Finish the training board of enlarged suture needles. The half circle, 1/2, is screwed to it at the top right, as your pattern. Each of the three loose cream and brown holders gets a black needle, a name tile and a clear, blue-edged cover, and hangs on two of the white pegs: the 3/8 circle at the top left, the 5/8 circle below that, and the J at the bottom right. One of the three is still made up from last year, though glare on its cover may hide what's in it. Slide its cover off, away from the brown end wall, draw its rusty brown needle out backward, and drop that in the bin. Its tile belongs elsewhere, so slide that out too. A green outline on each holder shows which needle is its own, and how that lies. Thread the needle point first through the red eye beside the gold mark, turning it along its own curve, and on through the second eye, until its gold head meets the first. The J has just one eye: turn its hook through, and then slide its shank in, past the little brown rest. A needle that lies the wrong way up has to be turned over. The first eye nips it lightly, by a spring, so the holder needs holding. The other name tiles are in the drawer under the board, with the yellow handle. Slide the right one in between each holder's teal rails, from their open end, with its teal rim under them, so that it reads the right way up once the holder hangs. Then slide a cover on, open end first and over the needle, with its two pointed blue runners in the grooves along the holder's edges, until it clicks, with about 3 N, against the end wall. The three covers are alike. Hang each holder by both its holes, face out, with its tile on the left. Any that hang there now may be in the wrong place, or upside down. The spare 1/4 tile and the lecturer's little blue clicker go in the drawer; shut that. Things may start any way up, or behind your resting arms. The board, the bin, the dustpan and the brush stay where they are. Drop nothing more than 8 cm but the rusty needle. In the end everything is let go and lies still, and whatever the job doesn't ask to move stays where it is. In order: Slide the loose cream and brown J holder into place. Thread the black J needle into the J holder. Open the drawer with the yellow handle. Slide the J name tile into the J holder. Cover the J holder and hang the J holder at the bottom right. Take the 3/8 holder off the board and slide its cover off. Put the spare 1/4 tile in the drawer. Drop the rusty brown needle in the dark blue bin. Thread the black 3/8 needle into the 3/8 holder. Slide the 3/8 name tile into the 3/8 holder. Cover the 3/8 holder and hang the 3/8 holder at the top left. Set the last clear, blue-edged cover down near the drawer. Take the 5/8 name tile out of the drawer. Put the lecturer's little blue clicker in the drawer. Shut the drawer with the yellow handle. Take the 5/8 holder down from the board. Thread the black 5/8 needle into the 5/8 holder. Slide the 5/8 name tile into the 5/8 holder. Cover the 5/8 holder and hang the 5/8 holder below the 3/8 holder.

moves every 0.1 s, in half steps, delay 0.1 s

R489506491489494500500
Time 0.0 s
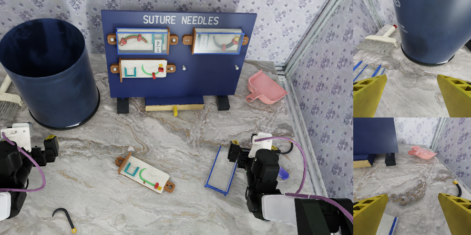C559 R578697347517544588599492486093 L410696343489548587599499513093

R478512480481490498500
R459504469471480496490
R441490466468472493490
R426482464463464491486
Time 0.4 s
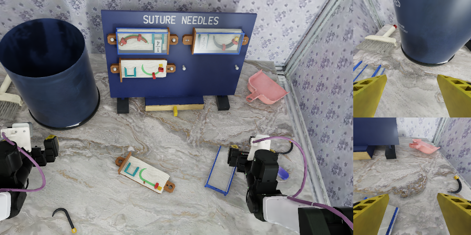C559 R575698343513553584599489491084 L410696343489548587599499513093

R421486460459462489491
R417498450451456488486
R411504438445454485490
R404504429441448481483
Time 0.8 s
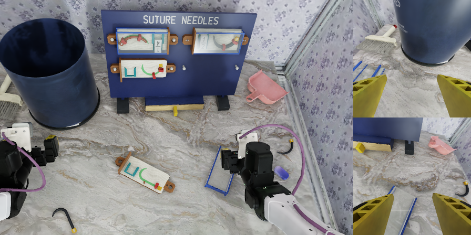C559 R562694339501567574598484513067 L410696343489548587599499513093

R398502422440444479487
R394502416437440475486
R393508409432436471492
R396520406431436468494
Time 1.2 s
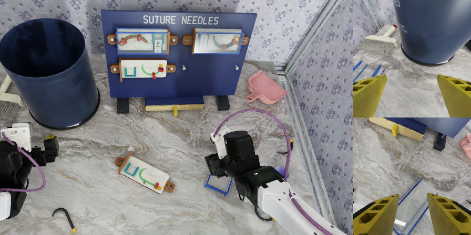C559 R546691333490581557589481542049 L410696343489548587599499513093

R402524404431436468500
R414524407435442468500
R421520414442446469500
R435520422449454472500
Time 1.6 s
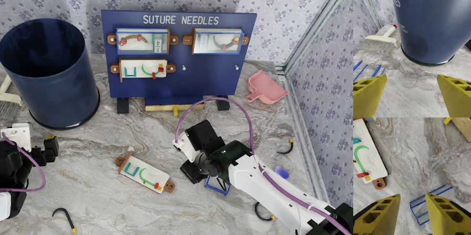C559 R528693324489595529568486572045 L410696343489548587599499513093

R446518427454460474500
R462516436461466479500
R470512444467472481500
R480508455474478485500
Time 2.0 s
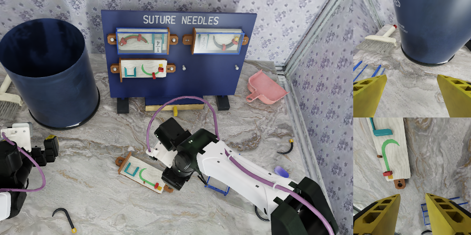C559 R516696318496599510549493587045 L410696343489548587599499513093

R486506461477482488500
R494504467482488490500
R502502470483492493500
R505500474485494494500
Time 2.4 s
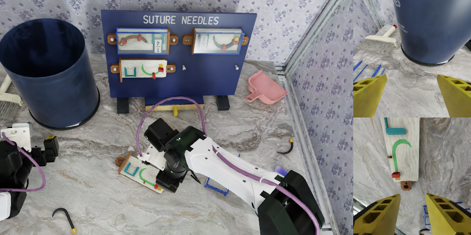C559 R514696316498600506544495590045 L410696343489548587599499513093

R504500476487496495500
R503500477487496495500
R503500477487496495500
R502500479489496495500
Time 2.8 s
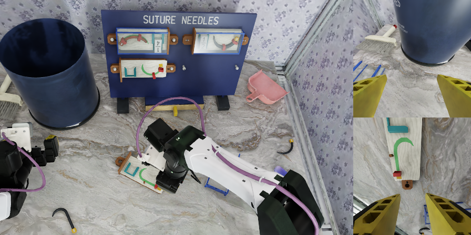C559 R514696315499600504544497590045 L410696343489548587599499513093

R503502482493498497500
R505500489
R502500494
hold
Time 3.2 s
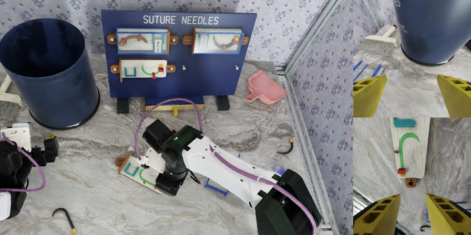C559 R514696313500600500542500591045 L410696343489548587599499513093

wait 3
R497520503
R492540503505502504500
R492560499
R493574497
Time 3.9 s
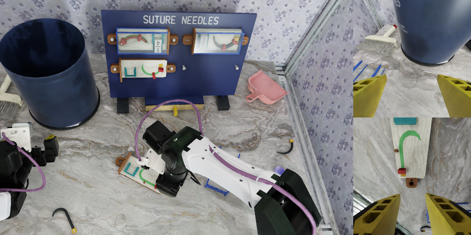C559 R514698312501600500542500591045 L410696343489548587599499513093

R490564504503504503500
R490552509505504504500
R489532511505506504500
R492520509505504504500
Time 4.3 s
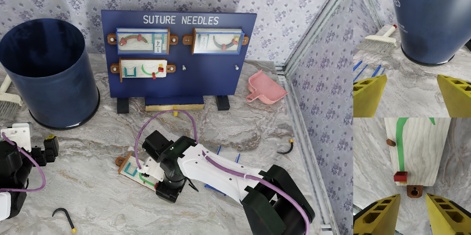C559 R515707311502600499541500591045 L410696343489548587599499513093

R492514508505504504500
R495512507503504503500
R496512505503504503500
R497512503
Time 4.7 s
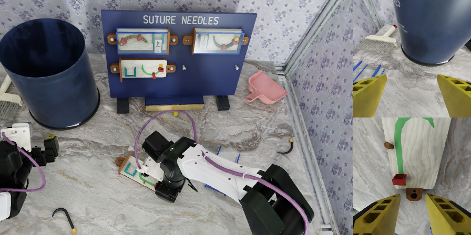C559 R514707311501600500542500591045 L410696343489548587599499513093

R498510504
R498506504
R498504504
hold
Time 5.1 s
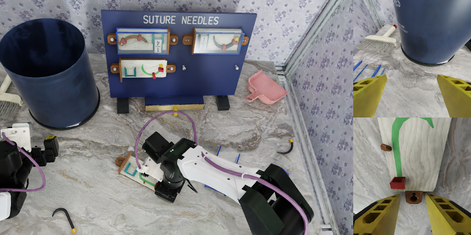C559 R514709312500600501543499590045 L410696343489548587599499513093

hold
R503500499500500500469
R503500499500500500469
R503500499500500500484
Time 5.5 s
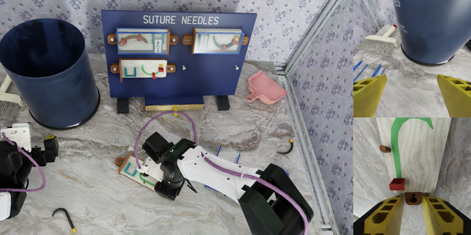C559 R513709312499600501543499590029 L410696343489548587599499513093

R503498499500500500488
R503498499500500500488
R503498499500500500488
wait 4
R503480497499502497490
R506462496499504497490
R518458508499494497490
R530454521501482498490
R545458537502458501490
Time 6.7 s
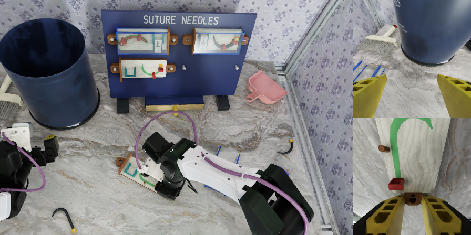C559 R514708312500600500542500591028 L410696343489548587599499513093

R558462553504438502490
R555466554506426502490
R547468548506420502490
R533472540507424503490
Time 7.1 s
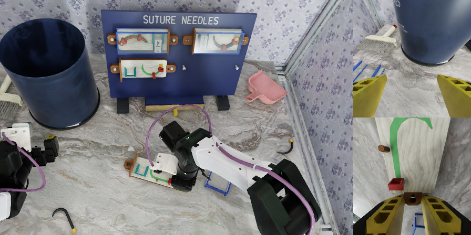C559 R525708319501600498517501599028 L410696343489548587599499513093

R526474535507432503490
R514482528507448503490
R505492524507460503490
R499500517507474503490
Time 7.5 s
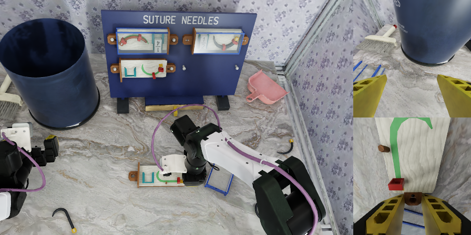C559 R529708322501600498491502600028 L410696343489548587599499513093

R498508514506484502490
R499506513506490502490
R498502510504494502490
R499500508
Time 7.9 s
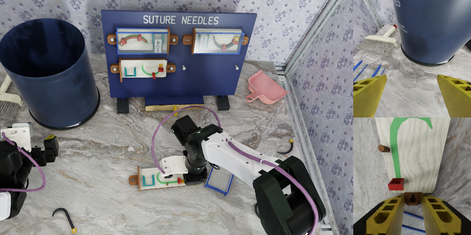C559 R529709322500600500486500599028 L410696343489548587599499513093

R499498506
R499498506
R501498507
R499498506
R499498506
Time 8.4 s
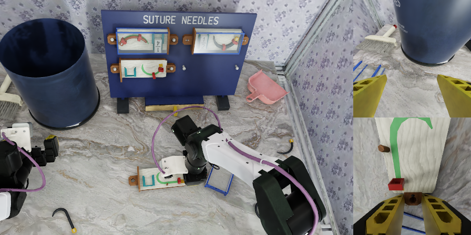C559 R529709323499600500485500599028 L410696343489548587599499513093

R499498506
R499498506
R499498506
R499498506
R499498506
R499498506
R499498506
R500498504
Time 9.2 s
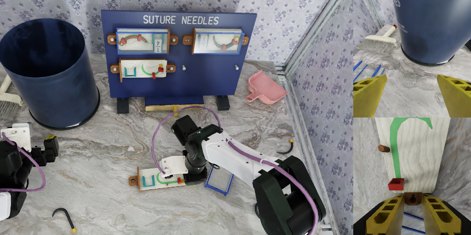C559 R529709323499600500484500599028 L410696343489548587599499513093

hold
hold
hold
R500500500500500500517 L509510484489502495494
R500500500500500500517 L515518469480502491494
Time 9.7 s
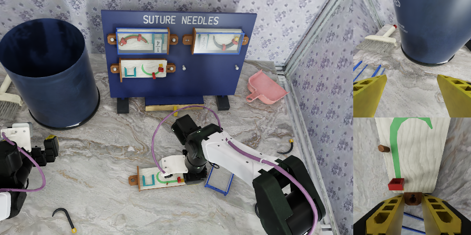C559 R529709323499600500484499599030 L410696343489548587599499513092

R502482496498500499513 L529518447469502480484
R506464492 L540510432464502472487
R507440488 L551506420457500464480
R511424483495500496500 L558512414451500462486
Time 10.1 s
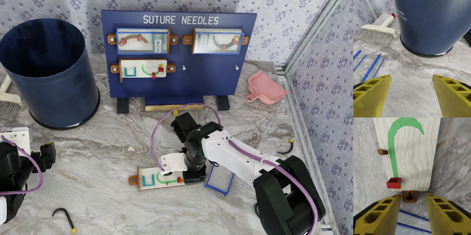C559 R528707325499600501484499599044 L412697336492559581599495514073

R509422484 L561514408445496461478
R508430486498500499500 L561514402442494462485
R510454481 L564512390436490466479
R515472476 L565510382433486469486
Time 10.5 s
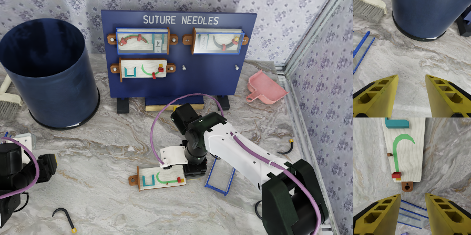C559 R527698326498600502484498599044 L420697325501575566597483517045

R513478479 L567506372428480474485
R510478482 L564504364424476479492
R508478486 L557502366427470488500
R508478486 L549498369430466496500
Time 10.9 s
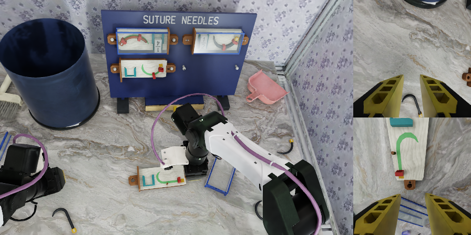C559 R528698325500600500484500599044 L434697308510592537593478528028

R505480489 L540500380436462503500
R504488491 L529502391441460512500
R502496494 L518500407450462516500
L509496421459464515500
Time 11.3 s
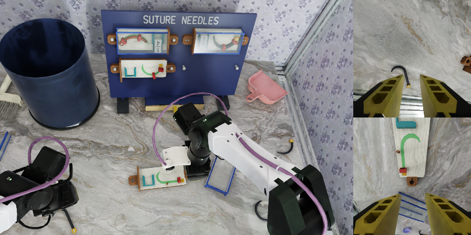C559 R529695323499600500484500599044 L444697295508599513590487543028

L498494443470468515500
L494494454477472514500
L488494467482480512500
L486494472487486510500
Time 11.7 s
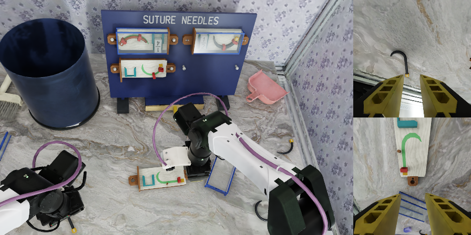C559 R529695323500600500484500599044 L446697290505600505585493553028

L485492479490490509500
L484492480490494509500
L484492480490496509500
L486492481490496509500
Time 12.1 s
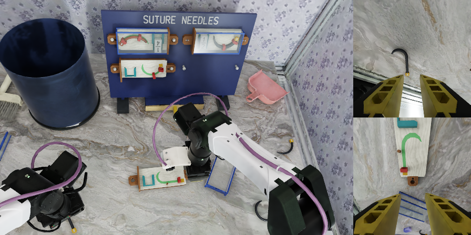C559 R529695323500600500484500599044 L446697289504600504583494556028

L486494481492496509500
L487498484492498508500
L490500487495500507500
L494500493
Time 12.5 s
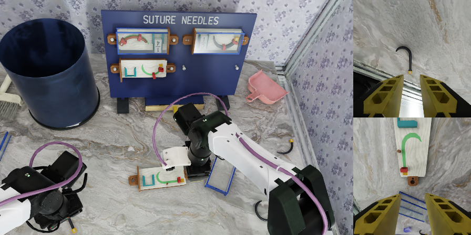C559 R529695323500600500484500599044 L445696287501600501582498557028

hold
hold
hold
hold
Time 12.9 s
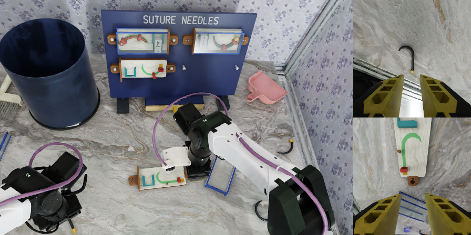C559 R529695323500600500484500599044 L444696287500600499582500557028

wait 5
L504514506502500496500
L504530510503502497500
L504546510502504496500
L502560510502506496500
L500556504502506496500
L502546505504508495500
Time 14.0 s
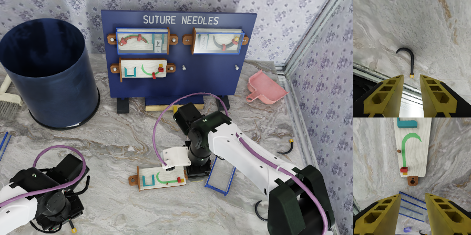C559 R529695323500600500484500599044 L444703287499600498583502556028

L503538508504506495500
L503536508504506495500
L501536503502504496500
L498534499
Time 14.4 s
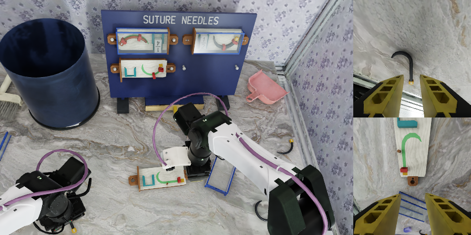C559 R529695323500600500484500599044 L445706287499600499583501556028

L498526499
L498520499
L500514500
L499514497
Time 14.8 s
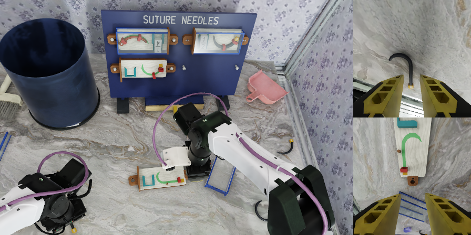C559 R529695323500600500484500599044 L445708288500600499583501556028

L497514497
L497514497
L497512497
L500506500
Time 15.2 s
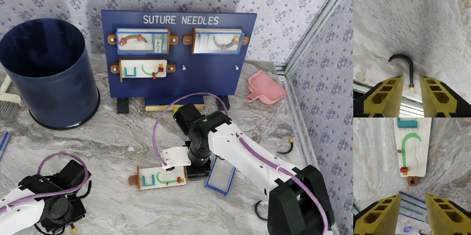C559 R529695323500600500484500599044 L444709287500600499584501555028

hold
hold
hold
hold
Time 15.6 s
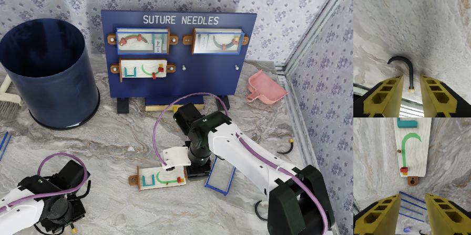C559 R529695323500600500484500599044 L444710288500600500584500554028

L501500498498500499473
L501500498498500499473
L501500498498500499490
L501500498498500499495
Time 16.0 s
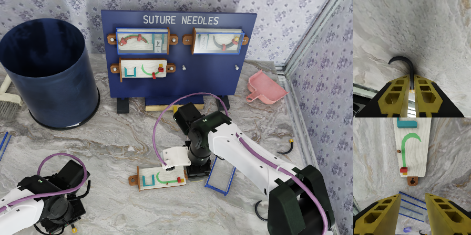C559 R529695323499600500484500599044 L444710288500600500584500554006

L501500498498500499495
L501500498498500499495
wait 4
R489494500505498513500 L497482492497500501495
R478488500511496526500 L495462487494500504495
R464470493521490548500 L501424492496500498495
R451442488531486570500 L508390501502498494495
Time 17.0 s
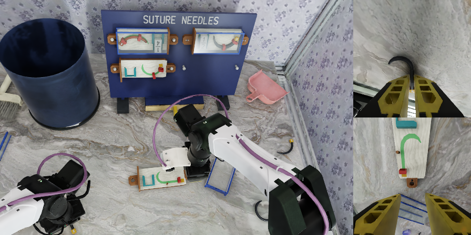C559 R528696323496600502483498599044 L444709287500600498584501554006

R438416487542476585500 L532384518514496473495
R429406489549468595500 L544398519518492458495
R425408488553458594500 L560416521524490438495
R423408487559452592500 L579418534530490424495
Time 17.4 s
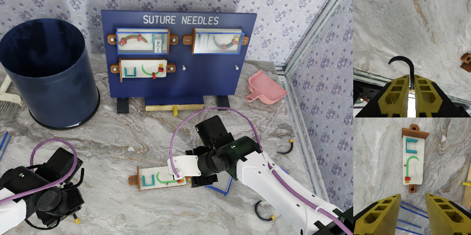C559 R525689318462591516480475595044 L449694291514599507582485556006

R425402483565446588500 L593414546539494412495
R425392481572444587500 L601416554542498407495
R431388479577440580500 L600416556541504409495
R436386477581440576500 L601408558545508410495
